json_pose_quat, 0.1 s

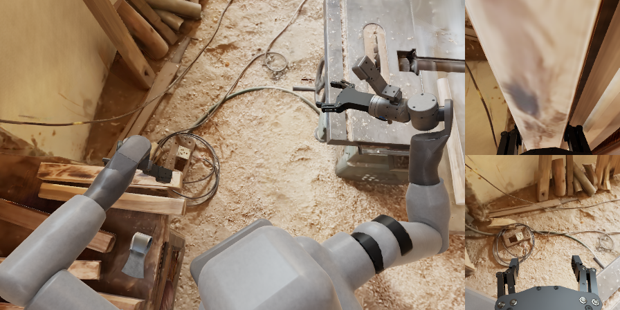R 369 -430 210, 77 31 -56, 39 -92 3, 72. L 506 210 56, 23 35 -91, -83 56 0, 50. Camera 118 29 1003, 27 -16 -95, -50 -87 0
{"right": {"position": [0.369, -0.430, 0.210], "rotation": [0.081, -0.865, -0.183, -0.460], "gripper": 0.072}, "left": {"position": [0.506, 0.210, 0.056], "rotation": [0.188, -0.459, 0.863, 0.100], "gripper": 0.050}}

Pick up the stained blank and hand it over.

{"left": {"position": [0.506, 0.209, 0.062], "gripper": 0.008}}
